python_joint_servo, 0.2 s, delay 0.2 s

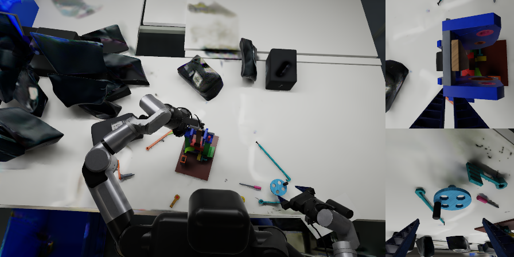R joints 55 -65 -34 -119 -101 43 42, 225 -432 105, 44 23 -87, -47 88 -1, 103. L joints -94 58 -70 -80 -68 -66 -26, 479 55 261, 11 -50 -86, -94 23 -25, 14. Camera 55 48 1298, 38 0 -93, 4 -100 2
right.servo_j([0.952, -1.132, -0.590, -2.075, -1.768, 0.748, 0.729])
right.gripper.move(0.103)
left.servo_j([-1.644, 1.021, -1.220, -1.398, -1.189, -1.153, -0.460])
left.gripper.move(0.014)

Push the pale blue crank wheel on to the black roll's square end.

right.servo_j([0.863, -1.176, -0.440, -2.050, -1.691, 0.665, 0.798])
left.servo_j([-1.645, 1.018, -1.216, -1.401, -1.184, -1.153, -0.459])
left.gripper.move(0.000)
